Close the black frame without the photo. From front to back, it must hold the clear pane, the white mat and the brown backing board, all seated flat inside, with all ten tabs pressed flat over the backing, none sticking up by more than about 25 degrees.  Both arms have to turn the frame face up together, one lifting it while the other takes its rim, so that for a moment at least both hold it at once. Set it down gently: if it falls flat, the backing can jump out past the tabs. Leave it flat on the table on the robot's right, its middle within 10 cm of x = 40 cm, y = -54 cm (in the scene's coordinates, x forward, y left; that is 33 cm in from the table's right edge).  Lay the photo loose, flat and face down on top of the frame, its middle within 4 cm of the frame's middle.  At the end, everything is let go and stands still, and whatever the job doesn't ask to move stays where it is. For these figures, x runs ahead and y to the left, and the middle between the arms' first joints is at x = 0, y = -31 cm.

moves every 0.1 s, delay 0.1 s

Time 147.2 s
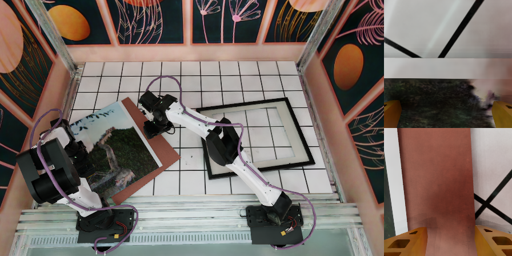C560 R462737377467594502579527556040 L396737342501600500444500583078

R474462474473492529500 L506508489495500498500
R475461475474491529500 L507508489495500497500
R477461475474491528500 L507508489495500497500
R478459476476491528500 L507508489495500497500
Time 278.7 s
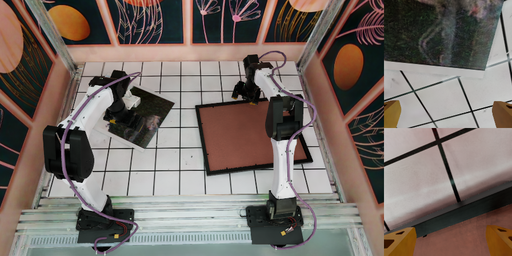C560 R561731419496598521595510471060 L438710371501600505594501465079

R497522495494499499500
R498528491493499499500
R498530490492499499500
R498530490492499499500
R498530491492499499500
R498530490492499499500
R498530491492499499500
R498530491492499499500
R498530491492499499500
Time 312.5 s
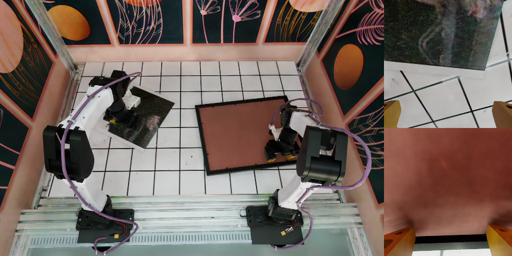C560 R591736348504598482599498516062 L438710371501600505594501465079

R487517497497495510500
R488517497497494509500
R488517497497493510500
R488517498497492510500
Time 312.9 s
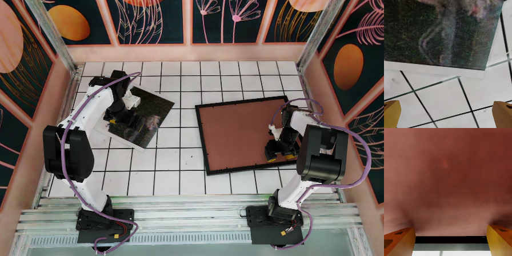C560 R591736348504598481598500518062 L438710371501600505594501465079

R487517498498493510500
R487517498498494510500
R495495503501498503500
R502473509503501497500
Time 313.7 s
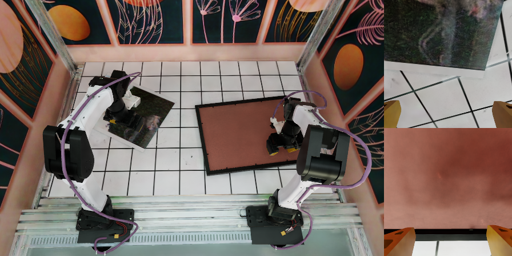C560 R591728353505599486598498517062 L438710371501600505594501465079

R459484479497494504500
R457490477498493505500
R457494474497493505500
R454496473497491505500
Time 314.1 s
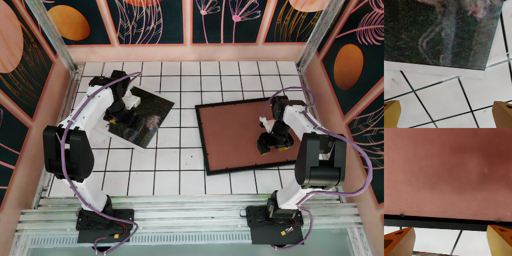C560 R578726350503599486596501528062 L438710371501600505594501465079

R467496479498495504500
R468496480498495504500
R466497480499495504500
R458497479500492504500
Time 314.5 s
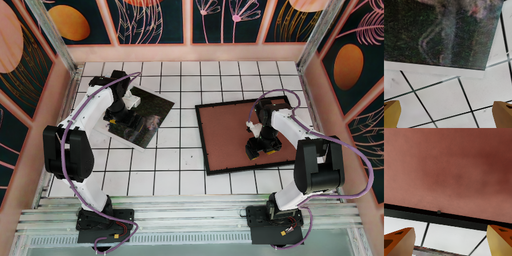C560 R567726347502599485593504537062 L438710371501600505594501465079

R468497483500494504500
R470497487501495504500
R470498489502495504500
R468499488502494504500
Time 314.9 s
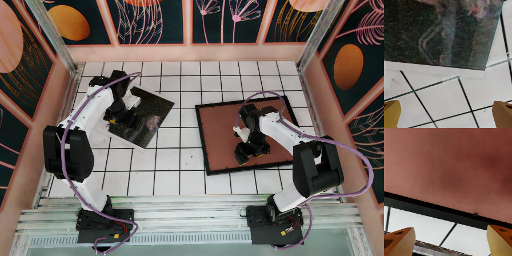C560 R556727343501599485589506546062 L438710371501600505594501465079

R470499488501495504500
R483499491501498503500
R486501492500499503500
R488504493
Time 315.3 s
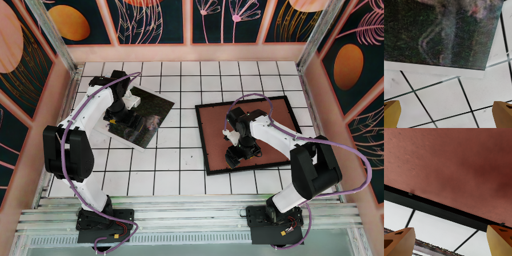C560 R549727341500599487586507551062 L438710371501600505594501465079

R487505492500498502500
R489506492
R493505493
R496507494
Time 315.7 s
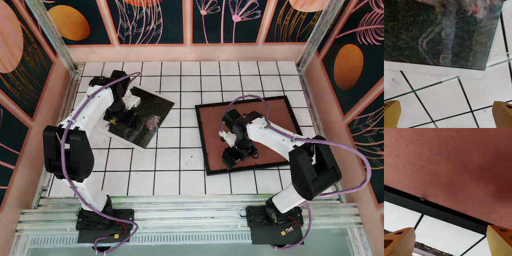C560 R546728341499599489585507553062 L438710371501600505594501465079

R498509494
R499512493
R499512493
R498508494
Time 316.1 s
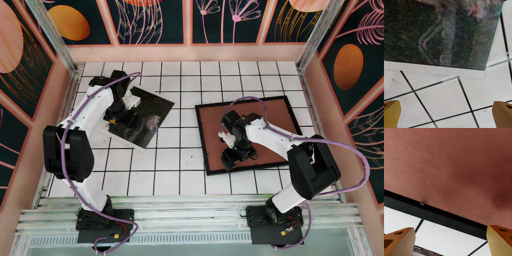C560 R546730340499599488585507552062 L438710371501600505594501465079

R498505495
R498503495
R499503494
R499503494
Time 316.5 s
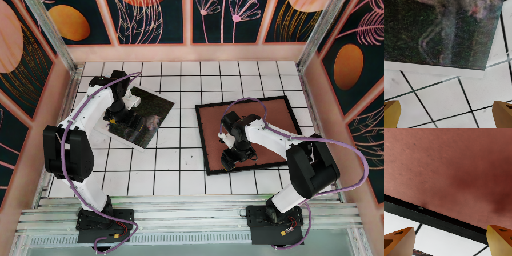C560 R546731341499599489585507552062 L438710371501600505594501465079

R499503493
R499502494
R499501496
R500500498
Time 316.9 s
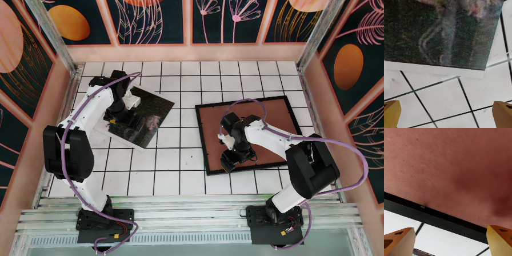C560 R545732339498599487585508552062 L438710371501600505594501465079

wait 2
R501503499498500499500
R500506500497500499500
R500509501496500498500
R500507502497500498500
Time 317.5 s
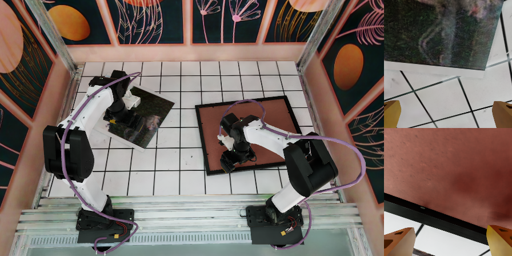C560 R545734338500599484585509552062 L438710371501600505594501465079

R499505504498500498500
R499504506499500499500
R498502507
R498502507
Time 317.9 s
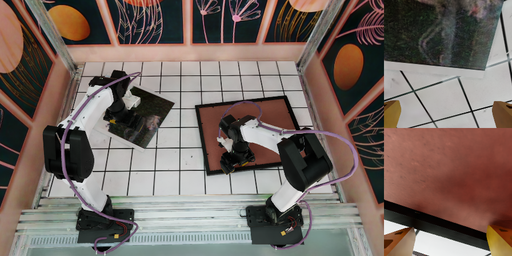C560 R546735338502598480585509551062 L438710371501600505594501465079

R498502507
R498502507
R498502507
R498502507
R498502507
R498502507
R498502507
R499502508501506499500
R500503508501512498500
R501504508501517498500
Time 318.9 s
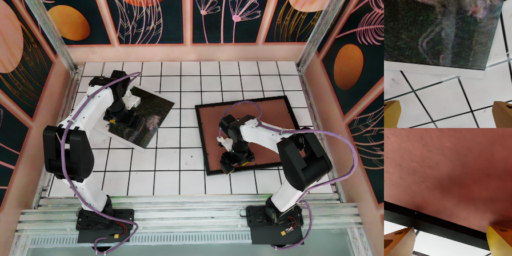C560 R546735338502598480587508549062 L438710371501600505594501465079

R502505508502520497500
R503506507501523497500
R504507507501525496500
R505508506501527496500
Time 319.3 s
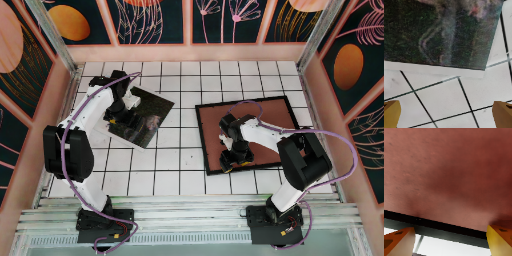C560 R545735339500598481593507535062 L438710371501600505594501465079

R507509505501527495500
R507510503500520495500
R508510501500513494500
R510512499500508492500
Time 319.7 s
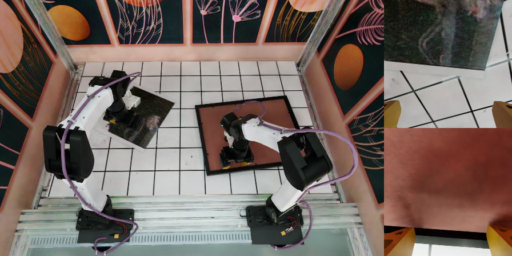C560 R545736340498598482598505517062 L438710371501600505594501465079

R512514498500505490500
R515516498499504488500
R517518498499503486500
R517518498499503486500
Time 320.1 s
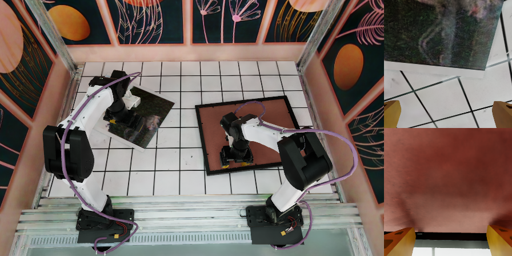C560 R545736341499599483599503512062 L438710371501600505594501465079

R517517499499504487500
R517517499499504488500
R517517500498504489500
R517517500498505489500
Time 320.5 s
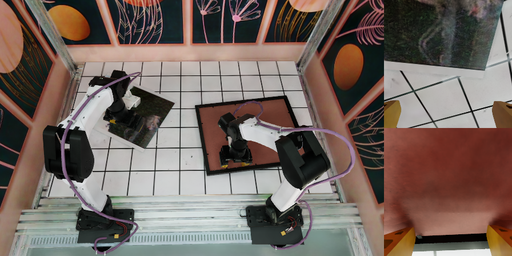C560 R545736341502599483600499508062 L438710371501600505594501465079

R516517500498505489500
R516517500499505489500
R516517500499505490500
R507495503500502497500
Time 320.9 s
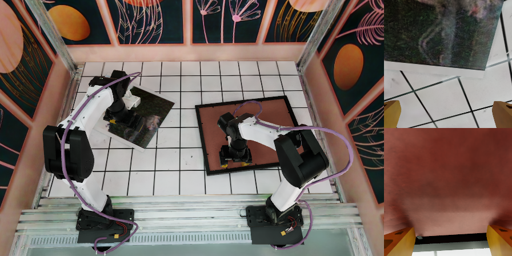C560 R545736341503598482600499507062 L438710371501600505594501465079

R497472506500500503500
R499461506500497502500
R502452507501494501500
R512445511506494500500
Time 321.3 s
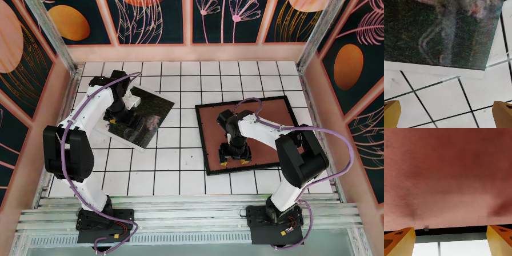C560 R543731343502598483600500509062 L438710371501600505594501465079

R522440514509495500500
R529434522514497500509
R533432528517497499509
R535433529518497498510
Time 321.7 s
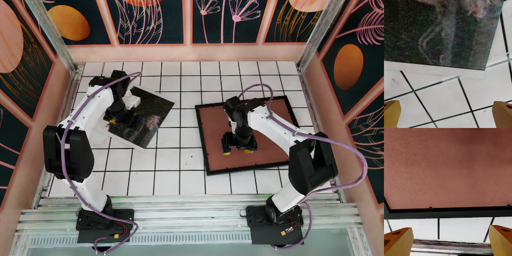C560 R547715350497600493599503510070 L438710371501600505594501465079

R535433529518497497506
R536434529519497497509
R536433529519497497506
R536432528520497498509
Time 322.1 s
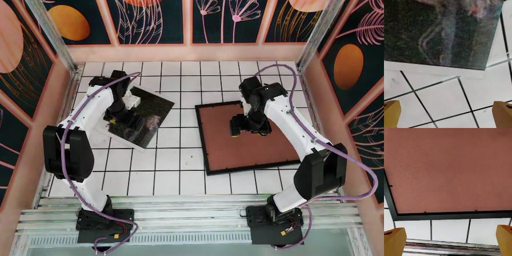C560 R554698361496599510599504510081 L438710371501600505594501465079

R535431528521497498506
R534431527521497498509
R533432527521497497506
R525451517515497497500
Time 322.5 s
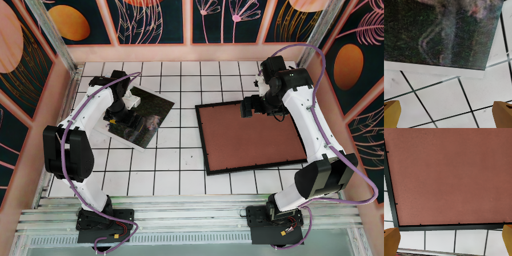C560 R563678371494595530599503510092 L438710371501600505594501465079

R516473508508497496500
R509492501502497496500
R508494501501498497500
R508492503503499497500
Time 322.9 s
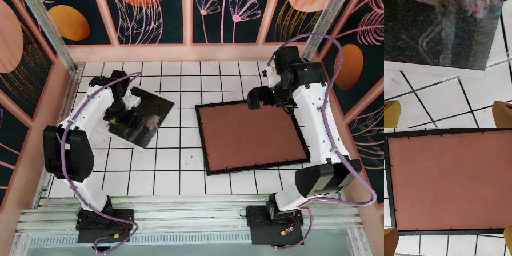C560 R565674372494594533599502513092 L438710371501600505594501465079

R507491504503500498500
R507491504504500498500
R505493503503500498500
R504497502
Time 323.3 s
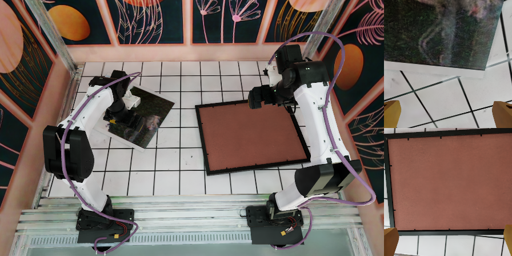C560 R566672373494594534599501514092 L438710371501600505594501465079

R503497501
R502498501
hold
hold
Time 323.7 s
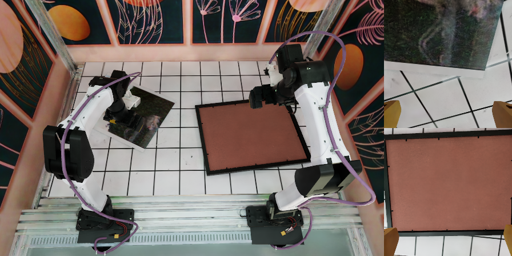C560 R567672373496594535599500514092 L438710371501600505594501465079

hold
hold
R505512494497503500495
R511525488494506500495
R516535482492509500500
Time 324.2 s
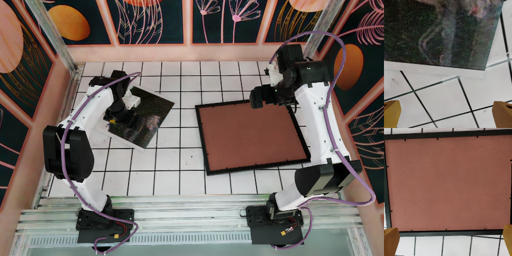C560 R568674372497595532599499512088 L438710371501600505594501465079

R517537480492510500494
R516533482495510500494
R515531484496510500500
R516533484495511500494
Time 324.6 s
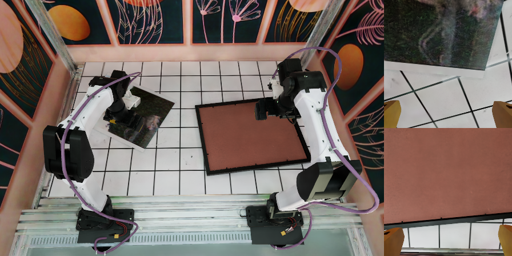C560 R574687365500598520600499504083 L438710371501600505594501465079

R516534484495511499494
R516534483495511499500
R516535482495510499495
R517535482495511499495
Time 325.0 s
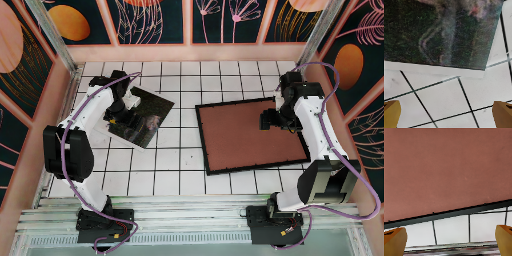C560 R580699359503599510600498494075 L438710371501600505594501465079

R516535482494511499500
R516536482494510499494
R516537481494510499494
R516537481493510498500
